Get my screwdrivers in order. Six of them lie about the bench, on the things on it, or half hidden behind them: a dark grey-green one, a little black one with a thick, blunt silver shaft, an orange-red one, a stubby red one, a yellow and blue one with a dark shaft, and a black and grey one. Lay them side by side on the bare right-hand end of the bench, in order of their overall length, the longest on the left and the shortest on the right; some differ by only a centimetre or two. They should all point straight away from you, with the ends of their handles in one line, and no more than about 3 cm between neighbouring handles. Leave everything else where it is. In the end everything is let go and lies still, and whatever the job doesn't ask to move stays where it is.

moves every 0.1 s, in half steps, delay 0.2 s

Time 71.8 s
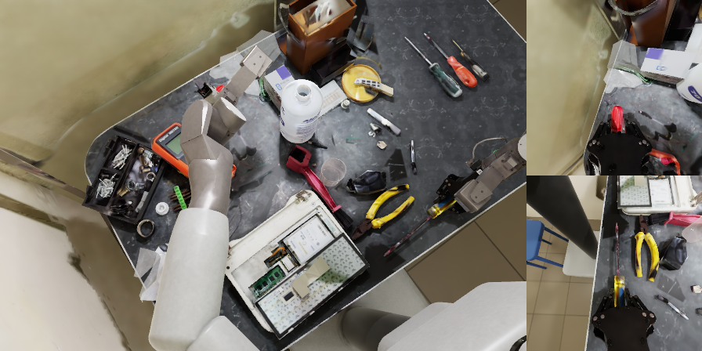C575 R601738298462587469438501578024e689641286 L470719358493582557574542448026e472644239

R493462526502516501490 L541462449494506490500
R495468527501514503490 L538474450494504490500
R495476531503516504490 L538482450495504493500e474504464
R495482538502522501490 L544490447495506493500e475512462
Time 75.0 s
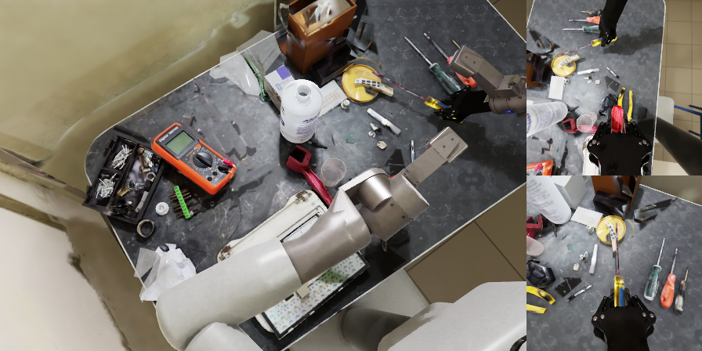C575 R602729357460587528558500581024e685640292 L567710302533590530566501424025e477647243

R496500541502522501490 L569508480499508502500
R496502541502522501490 L570514479498506499500e552476539
R498504538500522500490 L571514477e553474537
R496508537500522500490 L562526481499504502500
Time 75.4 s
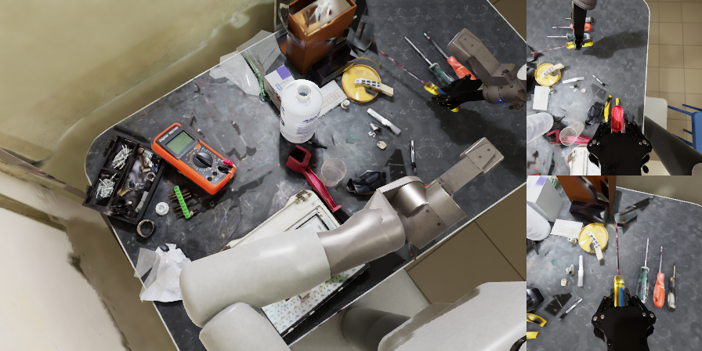C575 R602729366466587535572500570024e682639297 L581711297534590527562500422025e485642250

R496512537500522500490 L560538480
R496522529500516500490e479510523 L540560485497504501500
R497530523501510498490e481514519 L520574488
R498534512500508500490 L506570492
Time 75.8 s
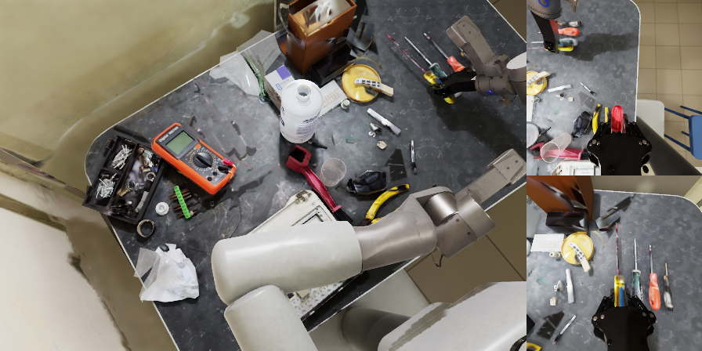C575 R602731373471587540581500558024e677639302 L592717294534590527560501420025e493642255

R496530503 L507562490
R496522503 L506556494e506554494
R496520500 L501550494e503554490
R496518500 L502542492
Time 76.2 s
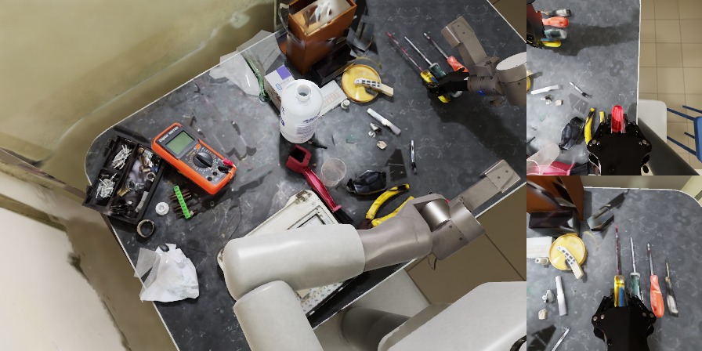C575 R602737375473587541583500555024e675641304 L593729295534590527560502420025e496650256

R496514500 L499532497
R496508498 L499522497
R496506498 L502518496e499526493
R496506500 L502518496e500528491
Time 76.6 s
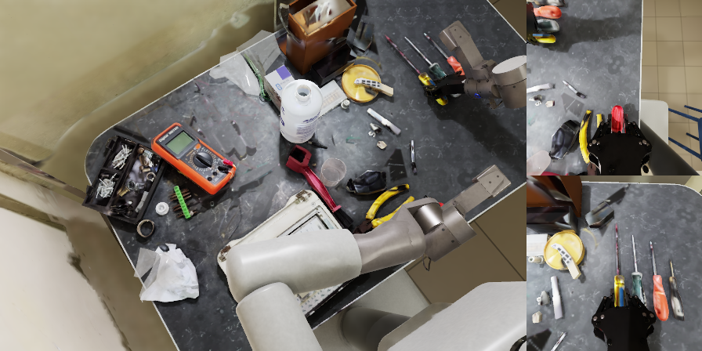C575 R602740375473587541583500555024e674641305 L593735294534590526560500420025e496656255

R496508500 L502518496
R496506500 L500516500
R496506500 L498518499
R496506500 L499518497
